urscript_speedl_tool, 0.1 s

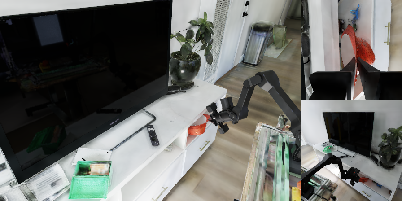R 385 778 1015, -37 66 66, 51 74 -45, 3. Camera 944, 1 54 84, 100 -2 0

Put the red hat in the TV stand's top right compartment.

speedl(in_tool([0.000, 0.006, 0.064, 0.26, -0.05, 0.03]), a=5)
rq_move(255)
